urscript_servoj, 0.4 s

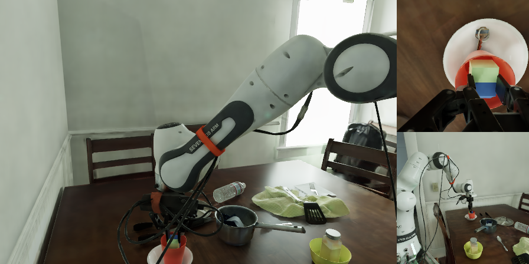R joints 5 35 1 -101 -5 136 70, 656 55 101, -1 -7 -100, 86 51 -4, 31. Camera 185 565 578, 60 -77 -22, -79 -62 3
servoj([0.0800, 0.6042, 0.0244, -1.7625, -0.0935, 2.3663, 1.2207])
rq_move(164)

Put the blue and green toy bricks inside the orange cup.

servoj([0.0812, 0.6545, 0.0177, -1.7481, -0.1006, 2.4200, 1.2277])
rq_move(254)
